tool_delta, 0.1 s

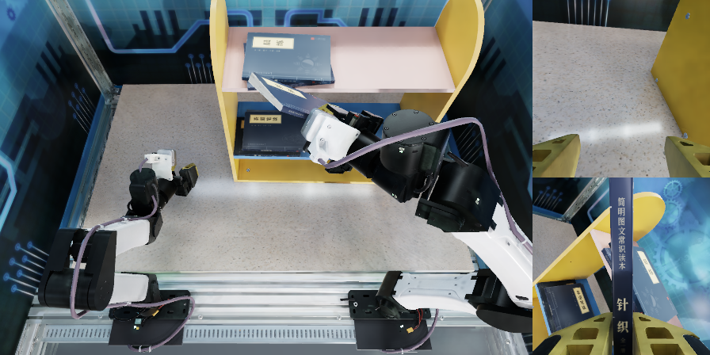R 82 453 375, -59 21 78, 43 -74 52, 9. L -245 833 522, 28 33 90, 95 -18 -24, 54. Camera 945, -1 86 50, 100 1 0

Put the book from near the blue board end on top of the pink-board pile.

R502516490493490484491 L495471518520502503505
